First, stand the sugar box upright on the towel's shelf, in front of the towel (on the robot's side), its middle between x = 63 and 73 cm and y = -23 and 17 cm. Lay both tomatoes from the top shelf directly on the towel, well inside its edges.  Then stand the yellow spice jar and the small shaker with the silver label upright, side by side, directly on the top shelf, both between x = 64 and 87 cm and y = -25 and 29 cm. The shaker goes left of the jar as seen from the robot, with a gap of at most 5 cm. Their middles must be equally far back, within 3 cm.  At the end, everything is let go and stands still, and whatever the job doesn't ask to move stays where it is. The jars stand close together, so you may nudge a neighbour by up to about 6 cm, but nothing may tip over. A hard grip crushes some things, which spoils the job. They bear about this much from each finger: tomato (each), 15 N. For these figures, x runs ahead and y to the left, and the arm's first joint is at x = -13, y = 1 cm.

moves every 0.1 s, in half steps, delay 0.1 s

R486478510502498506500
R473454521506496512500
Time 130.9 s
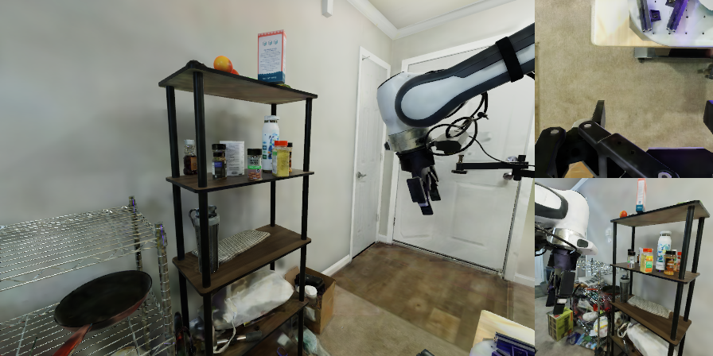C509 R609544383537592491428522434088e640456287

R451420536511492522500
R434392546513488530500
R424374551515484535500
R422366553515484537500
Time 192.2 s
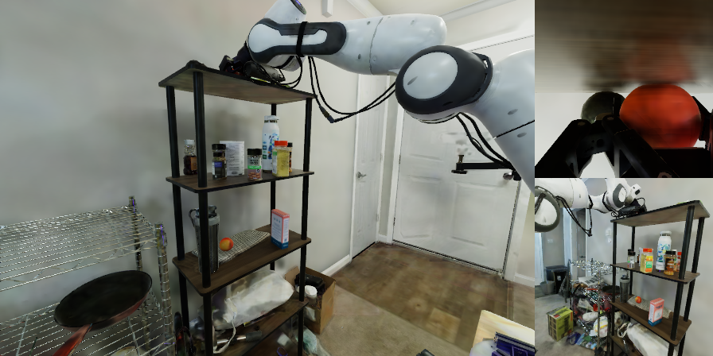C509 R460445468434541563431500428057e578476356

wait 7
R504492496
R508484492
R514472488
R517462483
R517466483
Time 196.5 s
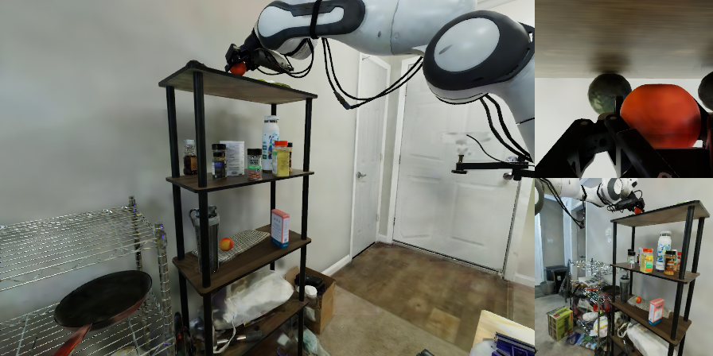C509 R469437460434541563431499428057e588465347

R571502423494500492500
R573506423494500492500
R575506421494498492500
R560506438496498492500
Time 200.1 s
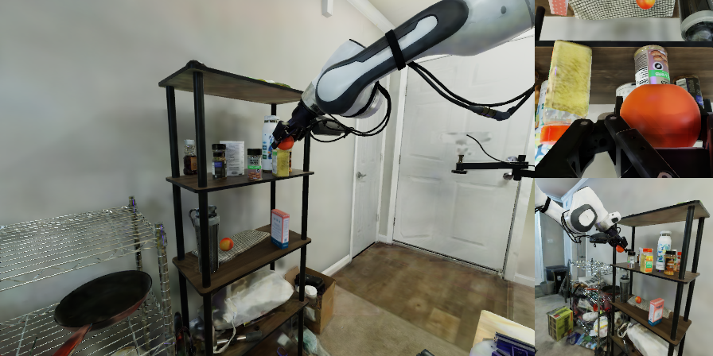C509 R510510433451570552427499432057e617449315

R493564518498500496500
R493568518498500496500
R495578518498500496500
R493562516
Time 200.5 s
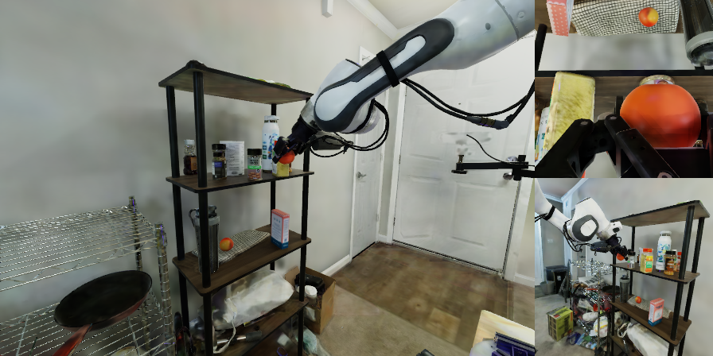C509 R511522434453572550426499433057e615450318

R493564518498500496500
R493568518498500494500
R495576520498500494500
R491562518
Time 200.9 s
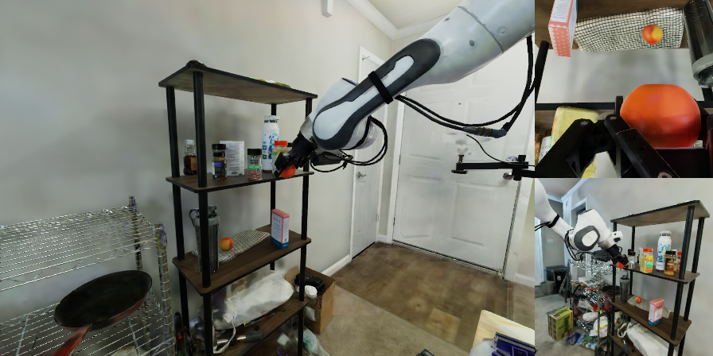C509 R512533435455575549425499434057e612450322

R489566520498500496500
R489572520498500496500
R489580522498500494500
R487566522
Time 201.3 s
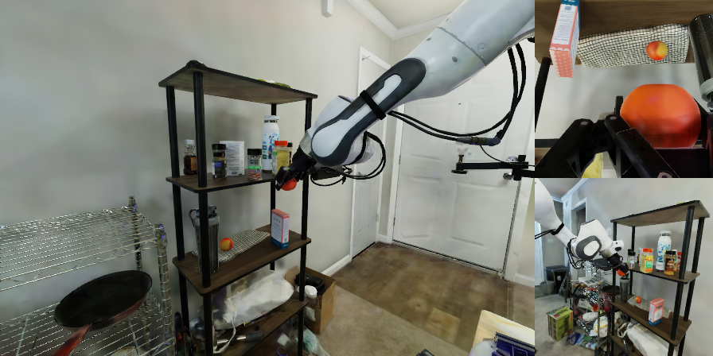C509 R514545436458577548424499435057e608452327

R481568527
R477570531500500498500
R475580535
R473566533
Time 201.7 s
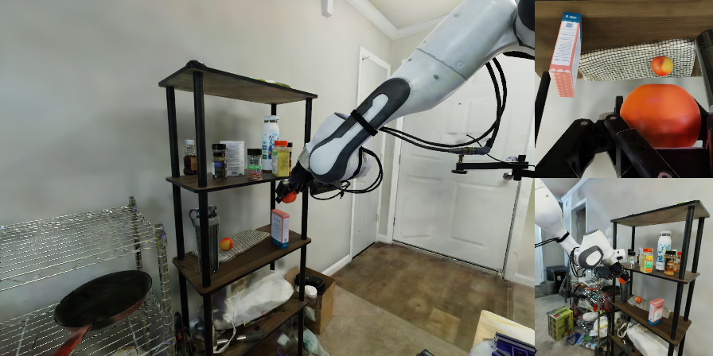C509 R514557438459578547424499435057e603454333

R465566541
R458568548
R452572554504498502500
R454560552
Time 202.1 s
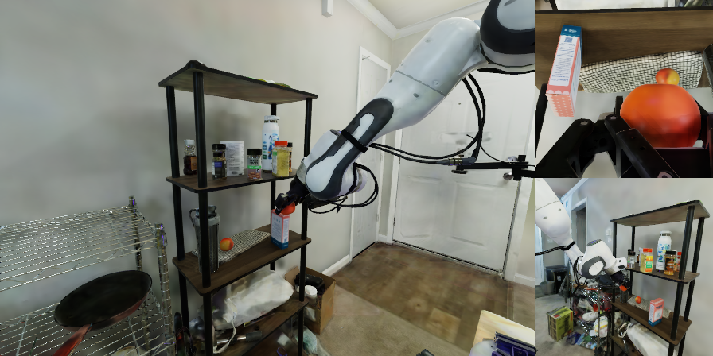C509 R513568441460579547423499436057e598458341

R448562556506498502500
R440564560506498504500
R432568564508498504500
R434556554506496504500
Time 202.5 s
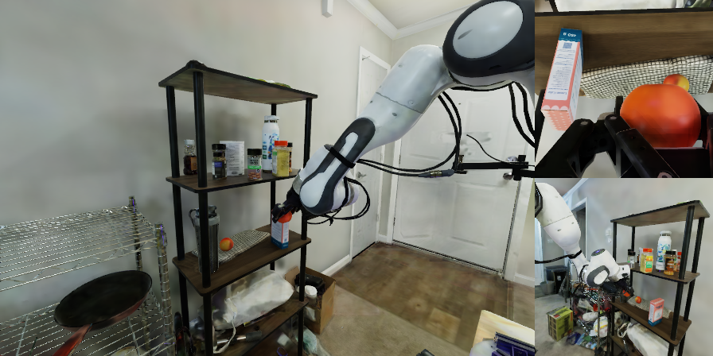C509 R511577447460577549423500437057e591464349

R428558559508496506500
R422556563508496508500
R418560569510496508500
R426550559508496508500
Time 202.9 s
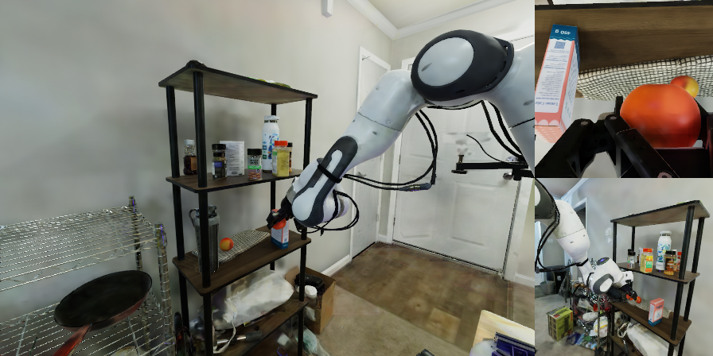C509 R505586453458575551423500437057e585472357

R422554561510496508500
R418556563510496508500
R414558569510496510500
R422548559510496508500
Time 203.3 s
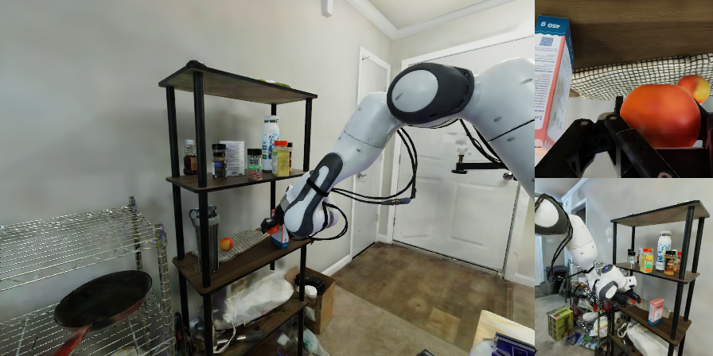C509 R499594461456572554423500437057e579481363

R420548561510496508500
R416548565510496510500
R414544565510496510500
R410544571512496510500
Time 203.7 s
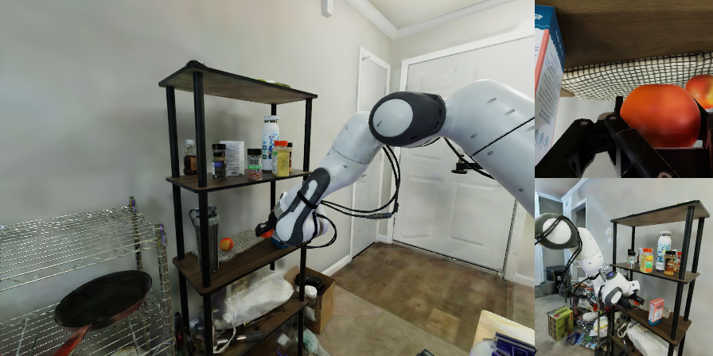C509 R493600468454569556422500437057e575492369

R405544575512496512500
R414536563512496510500
R412534565512496510500
R410534567512496510500
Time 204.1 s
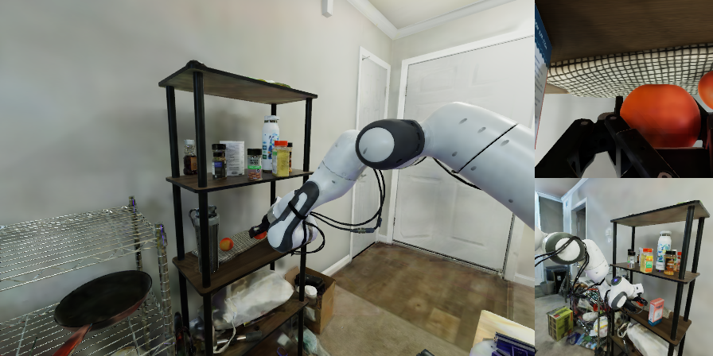C509 R486606477452565559422500437057e571505373

R408530569512496510500
R410532567510496510500
R426526551508496508500
R430526545508496506500
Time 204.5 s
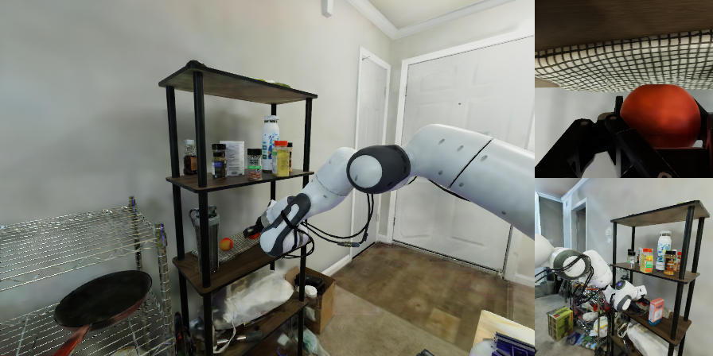C509 R479609486450560562422500437057e569518375

R433524538506496506500
R439520530506496504500
R445522524506496504500
R453526516504496504500
